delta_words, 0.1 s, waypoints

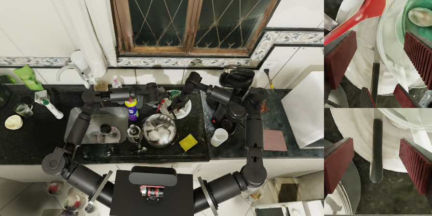R 111 1183 629, -14 98 13, 93 9 37, 54. L 49 1162 695, 24 93 29, 78 -36 50, 56. Camera 1432, 2 88 48, 100 -2 0

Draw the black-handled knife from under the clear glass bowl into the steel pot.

R left 1 down 7 away 1 tipaway 0 close 11 L right 2 down 7 away 2 tipaway 0 close 11
